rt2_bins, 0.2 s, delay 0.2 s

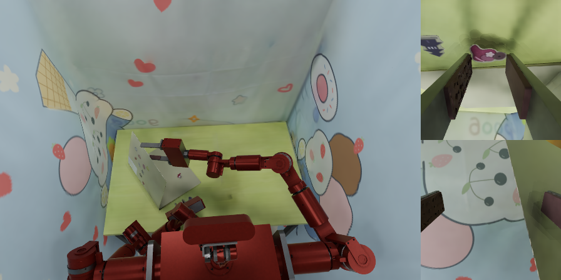R 481 257 282, 24 96 -14, -3 -14 -99, 94. L 328 149 28, 53 26 -81, -43 90 0, 31. Camera -98 20 1218, 55 -3 -84, -7 -100 -1

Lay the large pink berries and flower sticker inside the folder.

0 128 128 128 128 128 128 0 127 128 128 128 128 128 193
